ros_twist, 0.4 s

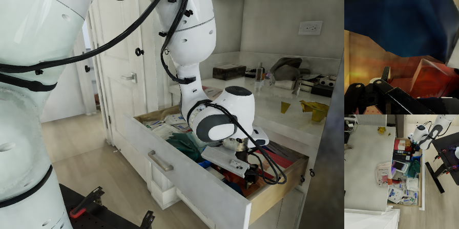R 483 -268 -174, 17 -1 -98, 27 96 4, 87. Camera -122 -368 316, 81 45 -38, 48 -88 -3

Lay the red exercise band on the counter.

twist: {linear: {x: 0.002, y: -0.006, z: 0.008}, angular: {x: 0.00, y: -0.01, z: -0.01}}
gripper: {position: 0.034}
